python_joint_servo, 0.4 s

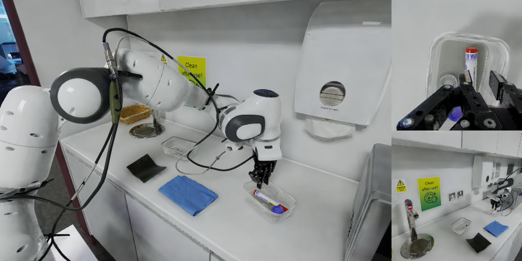R joints -5 28 -22 -95 17 128 63, 648 -275 70, 14 -2 -99, 98 -11 14, 30. Camera 46 -538 574, 65 63 -43, 69 -72 -2
arm.servo_j([-0.086, 0.485, -0.384, -1.660, 0.292, 2.229, 1.098])
arm.gripper.move(0.030)

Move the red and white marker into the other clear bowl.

arm.servo_j([-0.091, 0.487, -0.364, -1.738, 0.333, 2.337, 1.046])
